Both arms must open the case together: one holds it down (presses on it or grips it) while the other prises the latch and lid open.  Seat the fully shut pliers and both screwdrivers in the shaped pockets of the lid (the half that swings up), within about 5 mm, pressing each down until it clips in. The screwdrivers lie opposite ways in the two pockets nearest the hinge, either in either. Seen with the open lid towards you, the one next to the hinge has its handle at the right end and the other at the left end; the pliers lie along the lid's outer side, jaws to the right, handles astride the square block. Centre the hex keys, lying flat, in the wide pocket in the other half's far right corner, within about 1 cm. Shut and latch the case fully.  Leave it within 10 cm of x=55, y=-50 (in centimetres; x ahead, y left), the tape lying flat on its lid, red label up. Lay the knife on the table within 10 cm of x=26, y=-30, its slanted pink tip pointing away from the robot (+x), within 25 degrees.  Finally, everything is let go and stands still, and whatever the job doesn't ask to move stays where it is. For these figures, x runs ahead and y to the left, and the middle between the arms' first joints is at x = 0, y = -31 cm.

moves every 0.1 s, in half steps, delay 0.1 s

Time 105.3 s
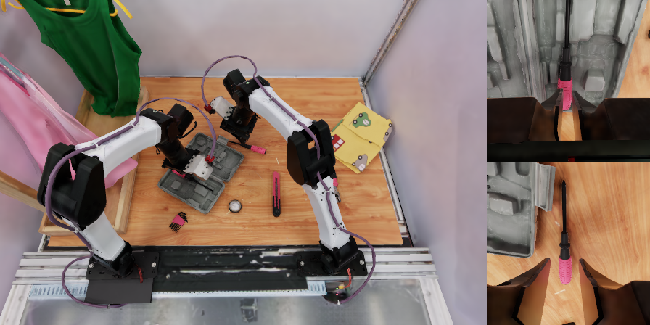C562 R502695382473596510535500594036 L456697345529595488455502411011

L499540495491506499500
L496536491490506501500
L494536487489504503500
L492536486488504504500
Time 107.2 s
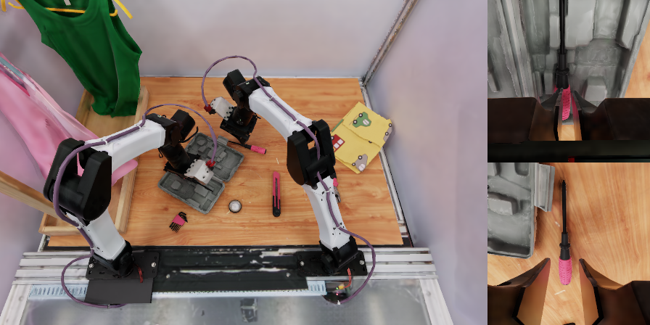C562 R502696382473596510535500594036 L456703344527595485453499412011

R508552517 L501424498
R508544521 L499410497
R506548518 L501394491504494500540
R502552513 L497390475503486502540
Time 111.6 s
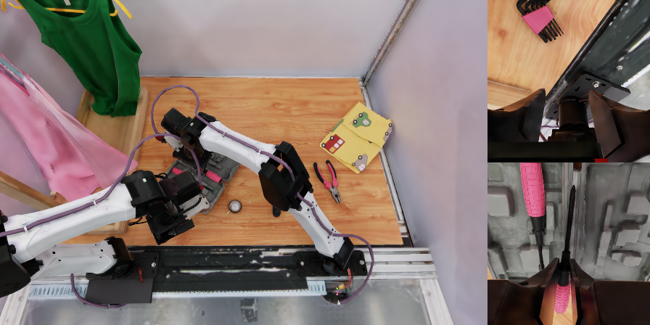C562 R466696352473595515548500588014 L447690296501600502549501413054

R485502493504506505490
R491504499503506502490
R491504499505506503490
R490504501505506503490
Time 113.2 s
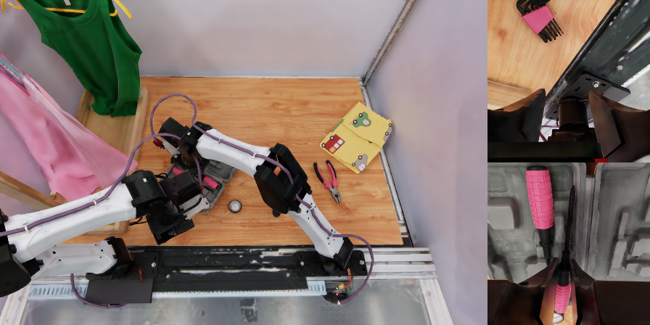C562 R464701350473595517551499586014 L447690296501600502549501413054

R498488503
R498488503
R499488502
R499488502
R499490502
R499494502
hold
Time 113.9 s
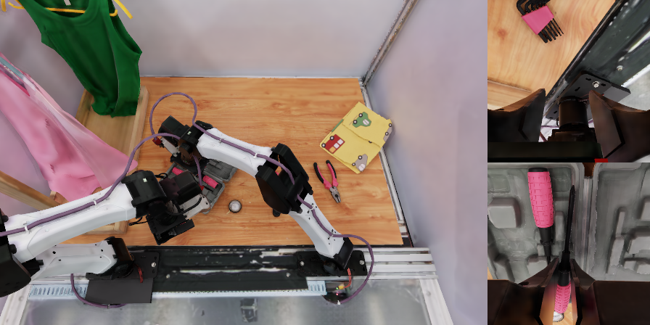C562 R464699350472594518551499586014 L447690296501600502549501413054

R502504501
R502504501
R500504500
R502504501
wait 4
R499506502499488497490
R497508505499478497490
R497508505499478497490
R496508502499482497490
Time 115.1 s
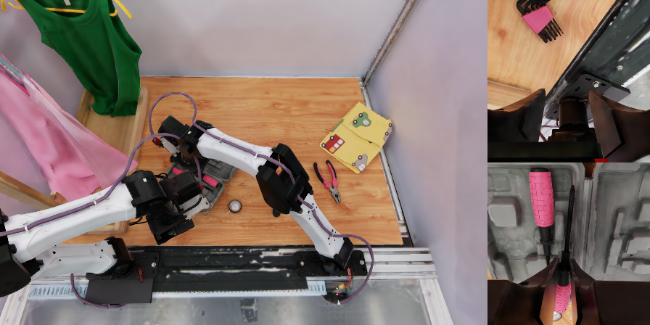C562 R464698350471594518548498588014 L447690296501600502549501413054

R497520498498488496490
R499530497496492495490
R499538497495494497490
R499548497495496497490
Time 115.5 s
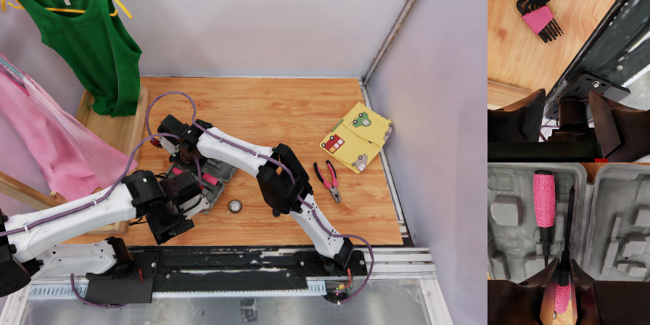C562 R463698351471594518544497590014 L447690296501600502549501413054

R500548496495496497490
R501546494494496494490
R504542493492496493514
R504538493494496494506
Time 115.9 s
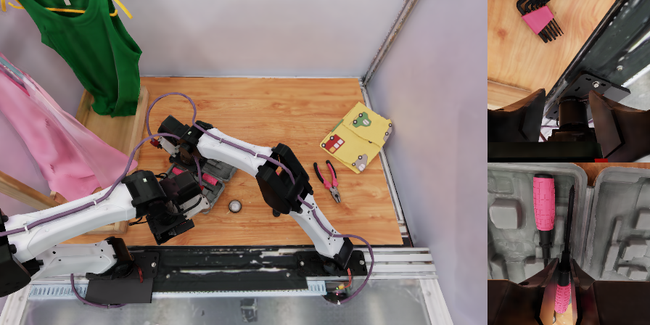C562 R463699351470594518544497590014 L447690296501600502549501413054

R503538495494496494505
R504538493494496494500
R504536493494496494500
R503528495495496497500
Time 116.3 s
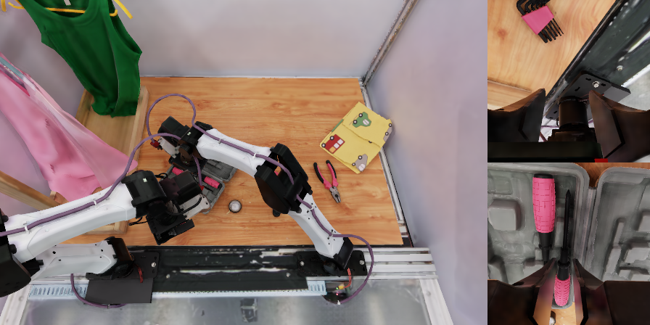C562 R463701351470594517544497590020 L447690296501600502549501413054

R503518495
R499500497
R494482499
R497458498
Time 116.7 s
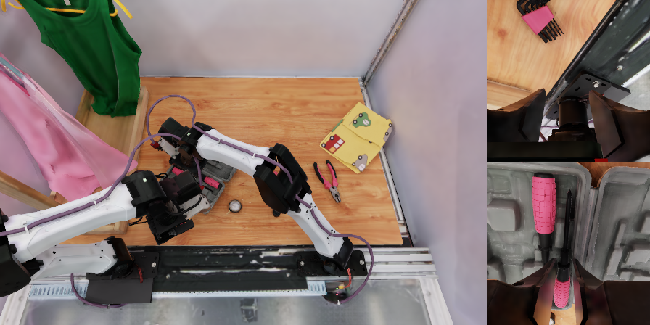C562 R463701351471594517543497590020 L447690296501600502549501413054

R499432497
R505436496
R506452494
R527476486498506496500
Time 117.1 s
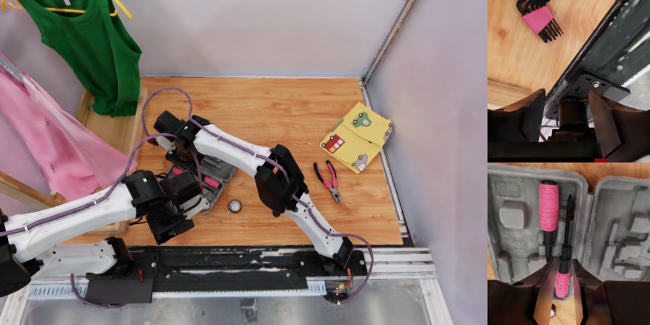C562 R461695352470594516542498591020 L447690296501600502549501413054

R543486479498510496500
R555484475498516499500
R556466478502520504500
R528462496507518511491
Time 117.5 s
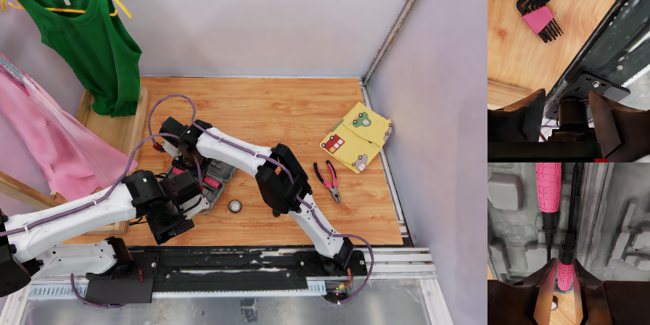C562 R467699348476596512543500590020 L447690296501600502549501413054

R508476510510516515491
R495502516509512512494
R497526512506510509500
R506524506503508502500
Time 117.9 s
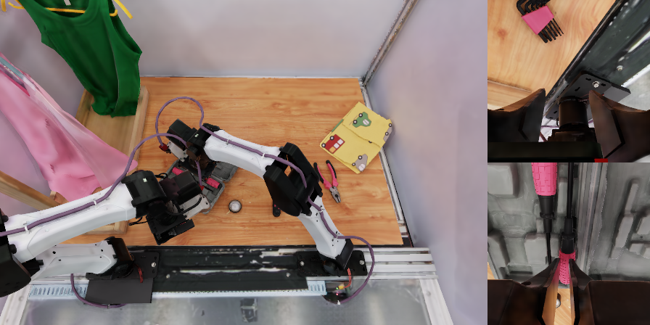C562 R471700346474596514547500588012 L447690296501600502549501413054

R510524499500508500500
R515524495498508496500
R515524495496508495500
R519528493495508492500
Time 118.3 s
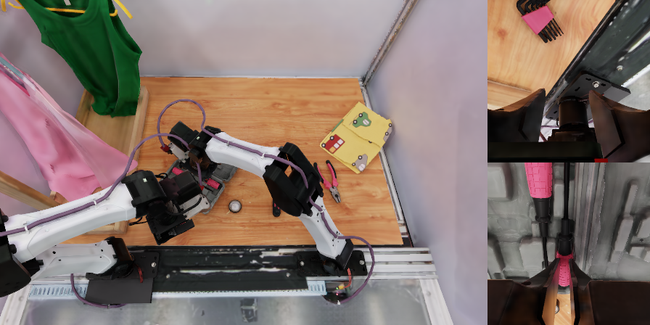C562 R471701346473595515547499588012 L447690296501600502549501413054

R522534490495508490500
R523538488493508489500
R527544486491508488500
R530548485490508485500
R531552484490508485500
R531552484490508485500
R531550484490508485500
R531550484490508485500
R531550484490508485500
R531550484490508485500
R531550484490508485500
R531550484490508485500
R531550484490508485500
R531550484490508485500
R531550484490508485500
R520524491496504491500
R507496497500502496500
R503490499501502498500
R505462499
R504432500
R506418501
R522406506503508499540
R546410505501512498540
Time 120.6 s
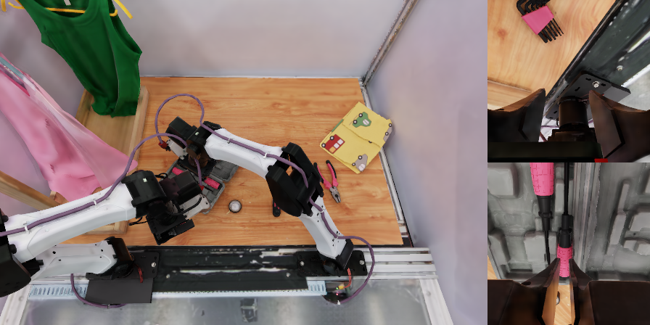C562 R470697347474595515547499588012 L447690296501600502549501413054

R555426498500512496540
R573428507503518499519
R584438511503522502514
R601454510503528502505
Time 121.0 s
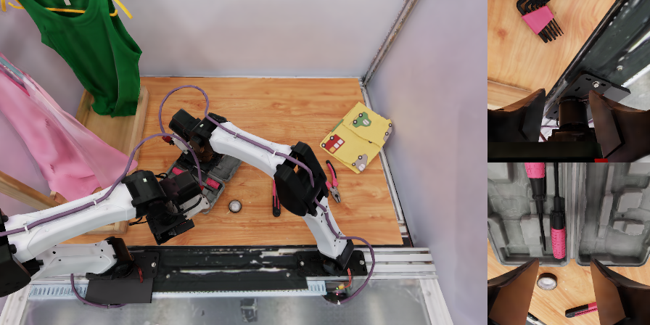C562 R476690347476596515550499586065 L447690296501600502549501413054

R607466513503530502500 L504500509502490497500
R602470517505530503500 L508500517505480496500
R596472519507530504500 L513502524507472492500
R594472519509530505500 L518504532509466489500
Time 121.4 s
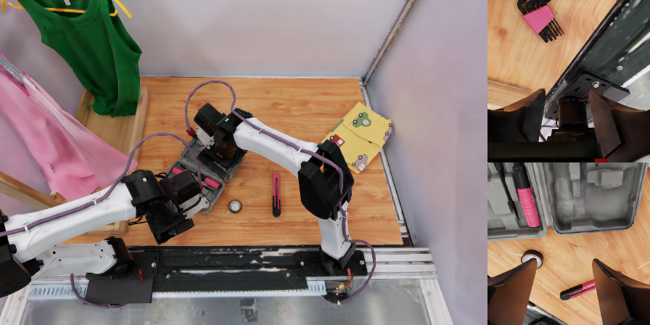C562 R493688348479597516560500580067 L447690297501600502551501414054

R595474518507530504500 L524506538512462488500
R594476515507530504500 L526508539513460487500
R595480513507528504500 L527514540513460487500
R595484509507528504500 L527520540514460485500
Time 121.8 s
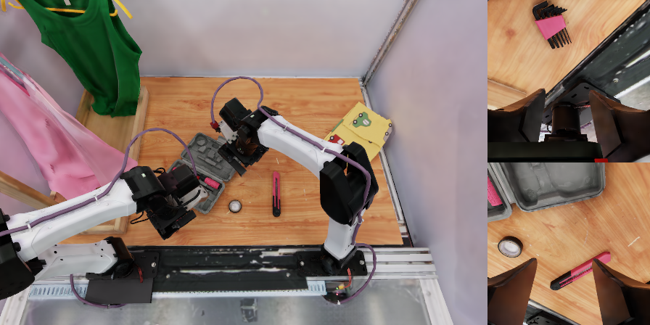C562 R508687351481596519570500572067 L448690300503600505564502423054

R596486504508526502500 L526526542514460488500
R594488503508526502500 L523534540513460489500
R594490503508524502500 L518540536511458490500
R595492502506522501500 L516544535511458490500
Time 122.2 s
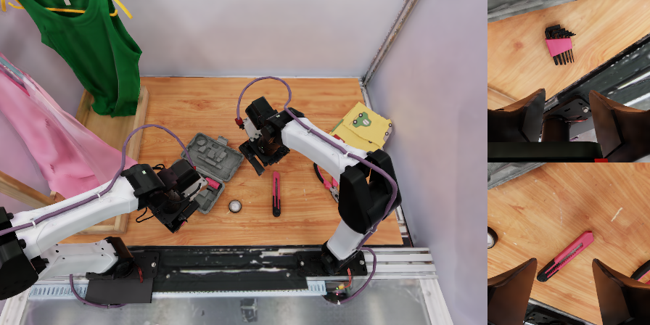C562 R523687351483596521579500561067 L452693305507599511576502435054

R596496500506520501500 L513534529511468490500
R595498497506518501500 L513522522509478494500
R593500493506518501500 L510514515508486495500
R591502492506516501500 L504512512505490496500
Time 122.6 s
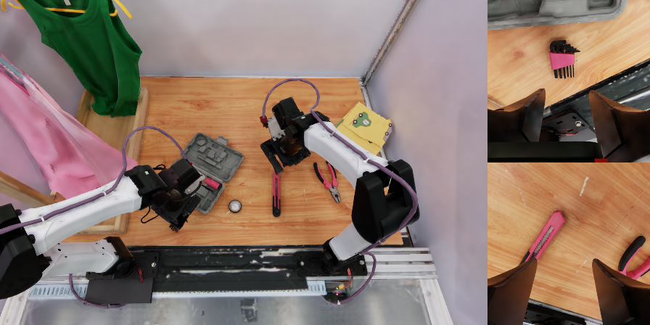C562 R539689351487596524586499551067 L453696308508599515584502445054

R590502491506516501500 L502510508504492498500
R589504488504516500500 L500510507504494498500
R589506488504514500500 L500510504
R589506488503514502500 L498508503
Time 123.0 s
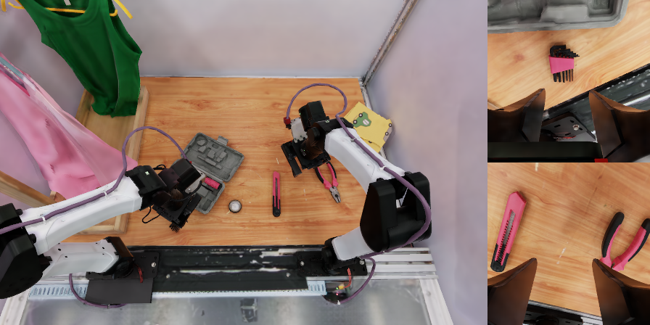C562 R554691349490596525591499541067 L454697309508598516585501447054

R582506489503512502500 L498502503
R559502491504508500500 L501500503
R546500493504504500500
R537498492506502501500
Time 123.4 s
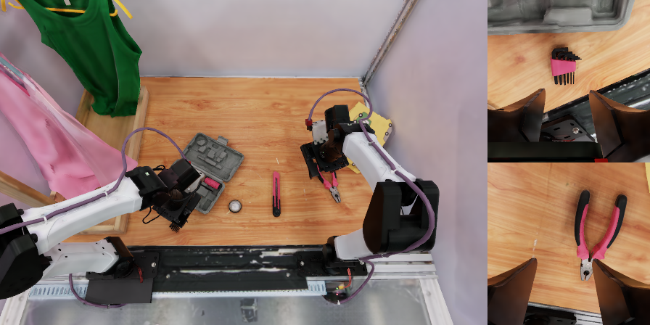C562 R566693348492596525595499532067 L453698309508598517586502449054

R537498492506504501500
R537498492504506500500
R529498494
R516496496
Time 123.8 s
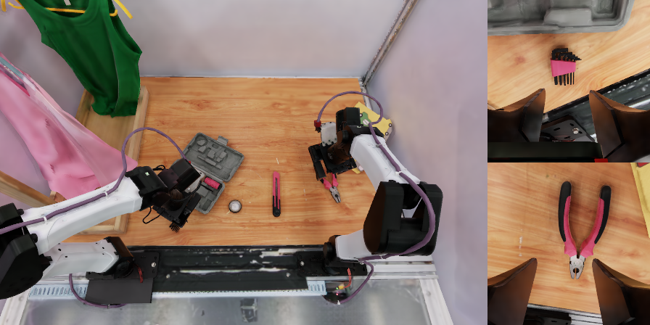C562 R573693347493596527596499529067 L453698309509598517586502449054

R513498494503500502500
R514498492502502501500
R517498492
R519498493502504501500
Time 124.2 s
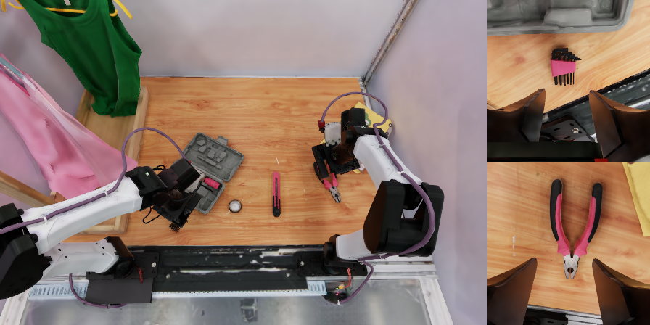C562 R575694347493596527596499528067 L453698309509598517586502449054

R517500492
R510498492
R504498493
R499498495
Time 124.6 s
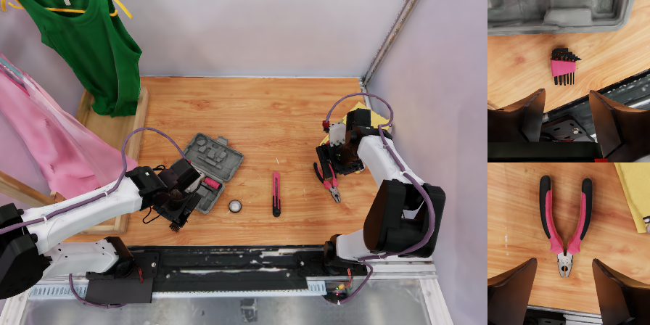C562 R578694347494596527596499526067 L453698309509598517586502449054

R499498495
R499498495
R499498495
R499498495
R500496496
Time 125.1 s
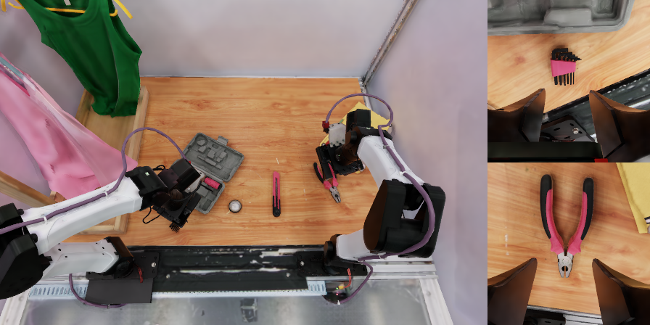C562 R578694347493596527596499527067 L453698309509598517586502449054

R501494498
R501496498
hold
hold
